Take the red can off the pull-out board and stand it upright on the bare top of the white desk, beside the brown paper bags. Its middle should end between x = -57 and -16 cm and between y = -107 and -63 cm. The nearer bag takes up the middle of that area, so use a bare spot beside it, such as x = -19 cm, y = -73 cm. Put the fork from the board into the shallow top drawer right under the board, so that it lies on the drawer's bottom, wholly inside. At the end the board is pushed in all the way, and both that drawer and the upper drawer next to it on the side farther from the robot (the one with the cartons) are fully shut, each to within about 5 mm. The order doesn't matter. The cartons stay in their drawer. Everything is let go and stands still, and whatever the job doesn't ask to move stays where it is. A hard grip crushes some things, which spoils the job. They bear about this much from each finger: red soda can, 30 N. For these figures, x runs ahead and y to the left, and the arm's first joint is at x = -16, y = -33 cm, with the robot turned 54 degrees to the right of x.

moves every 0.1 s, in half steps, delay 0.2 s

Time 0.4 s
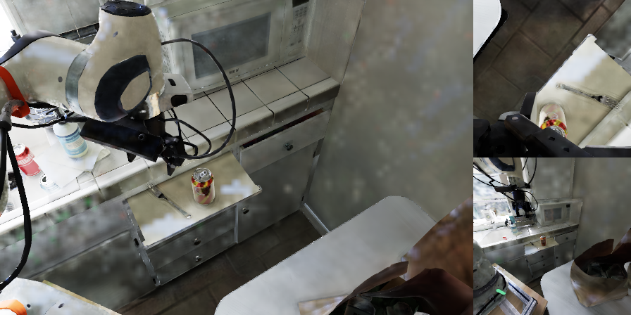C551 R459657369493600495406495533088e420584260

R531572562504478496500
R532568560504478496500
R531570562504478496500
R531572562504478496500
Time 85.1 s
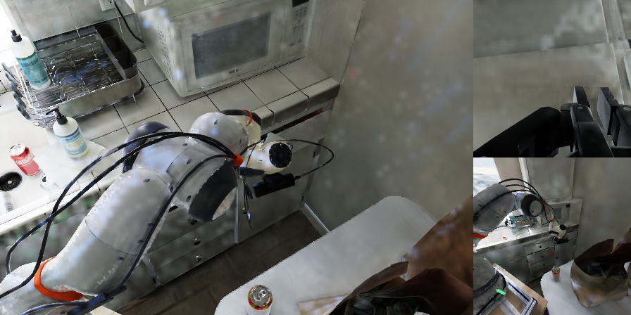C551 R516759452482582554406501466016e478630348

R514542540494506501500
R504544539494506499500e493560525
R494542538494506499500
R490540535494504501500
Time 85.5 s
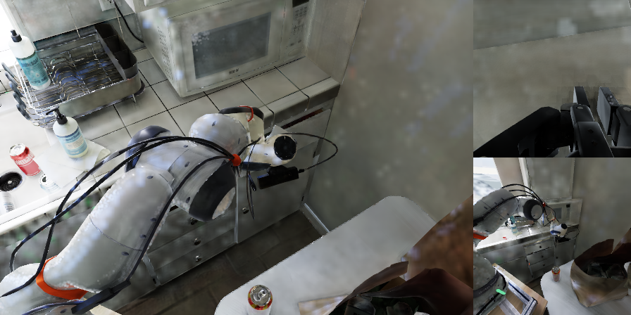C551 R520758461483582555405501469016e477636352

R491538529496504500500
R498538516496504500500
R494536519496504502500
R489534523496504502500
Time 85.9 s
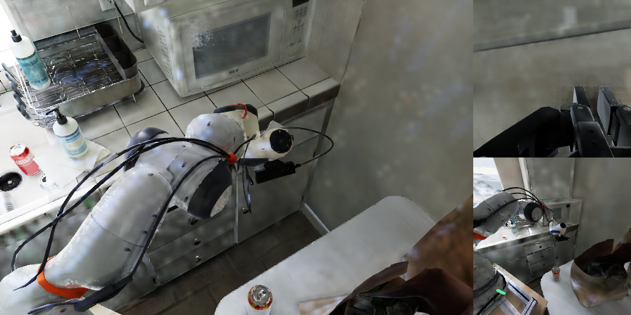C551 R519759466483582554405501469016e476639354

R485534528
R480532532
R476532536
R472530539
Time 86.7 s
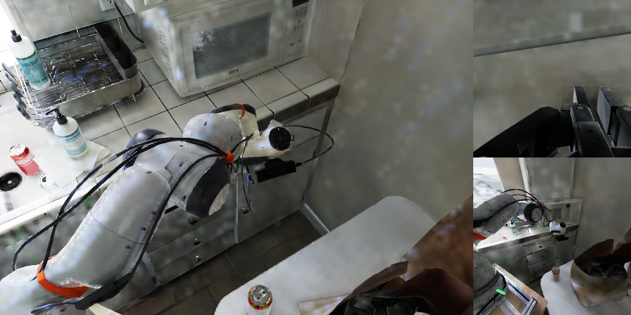C551 R520760466485584553405502470016e475640355

R468526539501502506500
R468526539501502506500
R468526539501502506500
R468526539502502504500
R482516514502502504500
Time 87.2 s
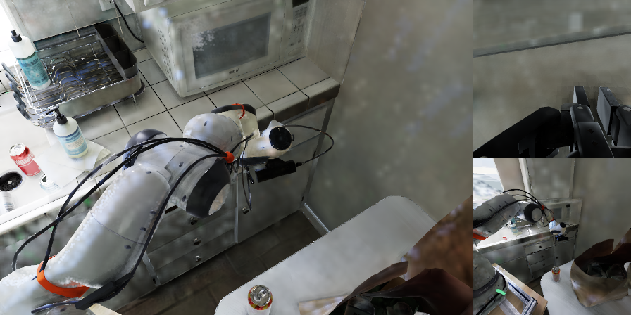C551 R520760466485584553405502470016e475640355

R499506492502504504500
R515496470502504504500
R531472435498504504540
R547452401494502501540
R545432368482502500540
R533420349472500497540
R514444371474500497540
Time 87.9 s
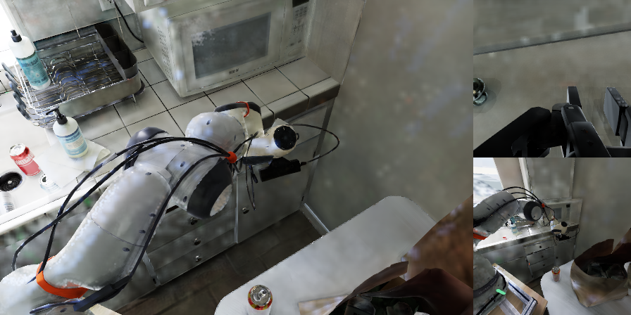C551 R525755464486583554404502471031e476636353

R501440367468502496540
R495440363462504494536
R495464381466504494528
R494484407476504497520
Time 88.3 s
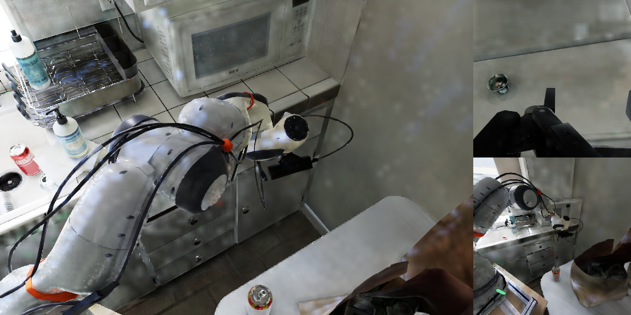C551 R529741452487587547405502469065e474622347

R494506427484504500511
R501526438486504500500
R504532444488506501500
R506530448488506501500
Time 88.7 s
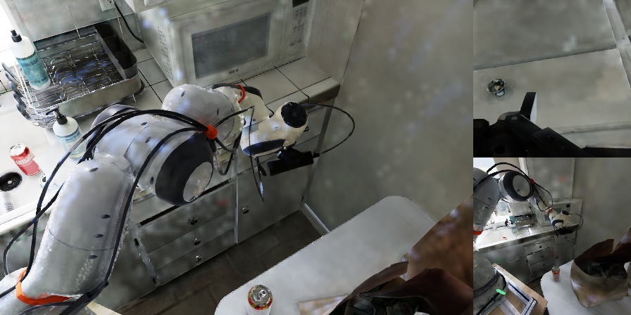C551 R528734446488591541405502469088e469614345

R506520460492504499500
R505508476
R503500490
R502496500
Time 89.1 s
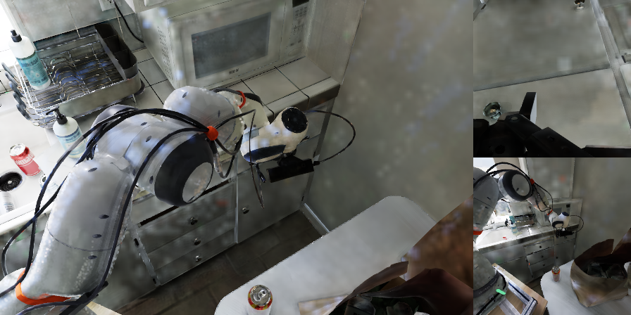C551 R528738439488593536404500470088e469613344

R502496504
R504498504
R502502504
R502502504
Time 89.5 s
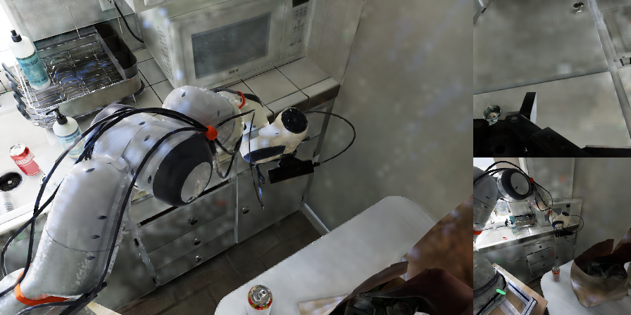C551 R528738438489593536404500471088e469613344

R500504504
R500502504
R500502504
R500502504
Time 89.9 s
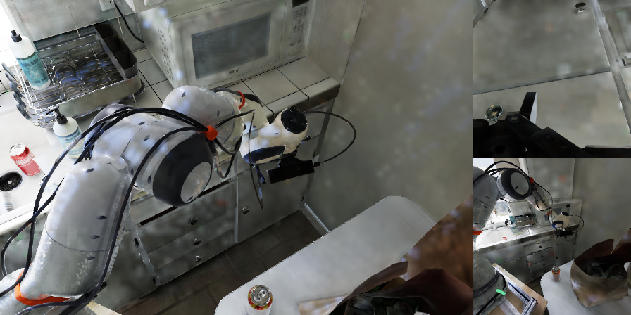C551 R528738438489593536404500471088e469612344

hold
hold
hold
hold
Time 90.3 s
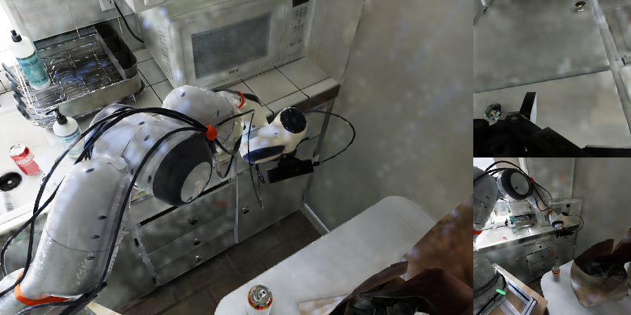C551 R528738439489593536404500471088e469612344

hold
hold
hold
hold
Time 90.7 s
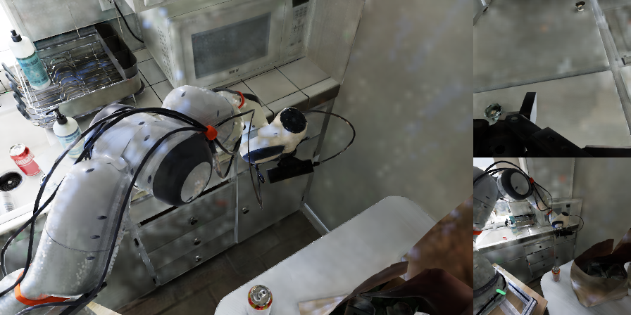C551 R528738439489593536404500471088e469612344

hold
hold
hold
hold
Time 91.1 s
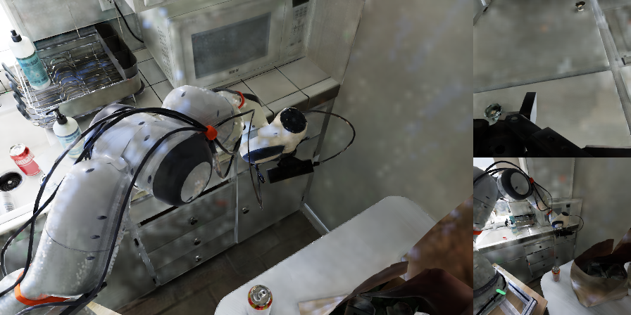C551 R528738439489593536404500471088e469612344

hold
hold
hold
hold
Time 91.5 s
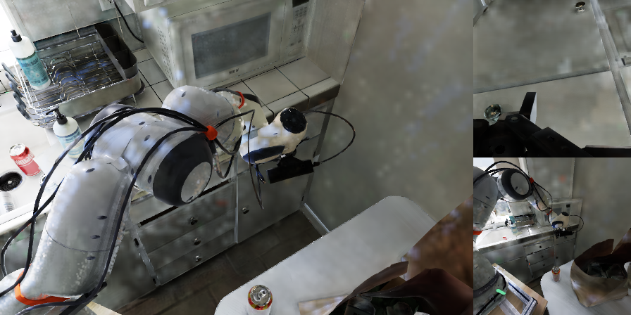C551 R528738439489593536404500471088e469612344

done
